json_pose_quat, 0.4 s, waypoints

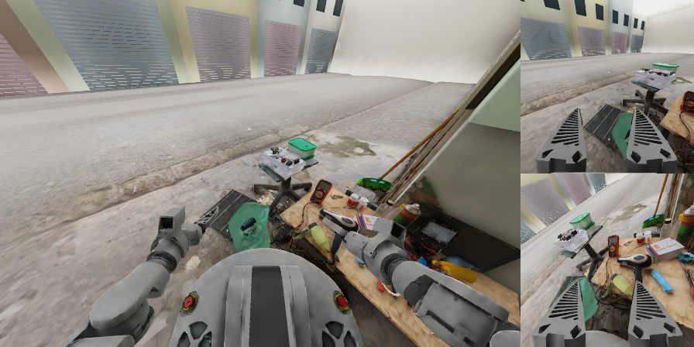R 343 -284 299, 77 -3 -64, -34 -87 -37, 119. L 400 253 340, 92 1 -38, 0 -100 -2, 119. Base. Camera 43 24 808, 78 -1 -62, 0 -100 1
{"right": {"position": [0.343, -0.284, 0.299], "rotation": [0.096, -0.872, 0.240, -0.415], "gripper": 0.119}, "left": {"position": [0.400, 0.253, 0.340], "rotation": [0.007, -0.831, 0.004, -0.556], "gripper": 0.119}, "base": [0.000, 0.000, 0.000]}

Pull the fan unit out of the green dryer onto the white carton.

{"base": [0.019, 0.005, 0.008]}
